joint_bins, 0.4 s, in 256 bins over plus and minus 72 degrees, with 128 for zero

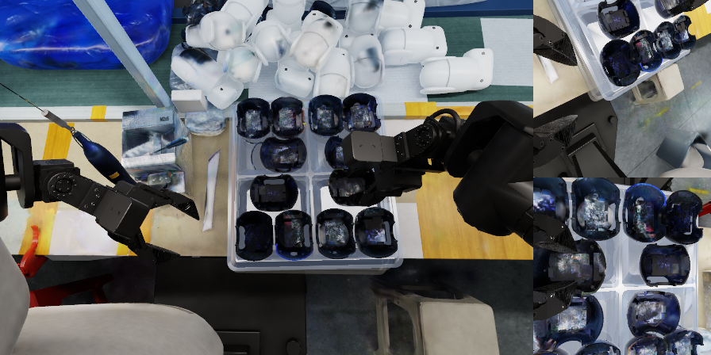R joints -14 -96 37 -120 -23 13 55, 309 -346 149, -1 34 -94, 100 4 0, 38. L joints -75 49 -90 -144 44 53 -33, 200 -20 186, -24 -52 -82, -91 42 0, 70. Camera 149 -200 789, 27 5 -96, 1 -100 -5

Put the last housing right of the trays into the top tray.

130 134 129 132 133 128 128 77 128 128 128 128 128 128 128 194
